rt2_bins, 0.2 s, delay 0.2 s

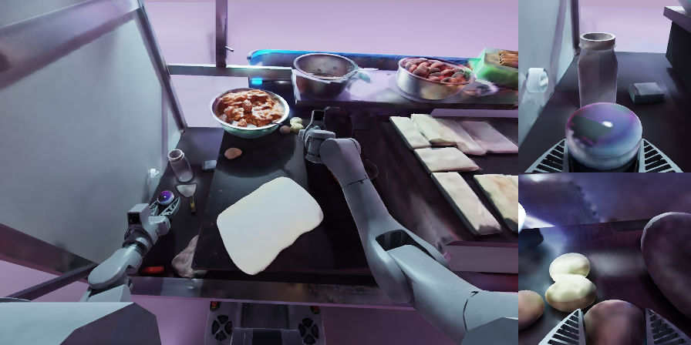R 734 -177 47, 84 -13 -53, -15 -99 0, 53. L 436 394 -70, 91 5 -42, 6 -100 1, 62. Base. Head 0 50. Camera 53 23 580, 64 2 -77, 3 -100 0

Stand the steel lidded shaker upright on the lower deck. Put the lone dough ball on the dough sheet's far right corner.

0 128 128 128 128 128 128 148 114 125 118 127 131 128 153 128 128 128 128 128
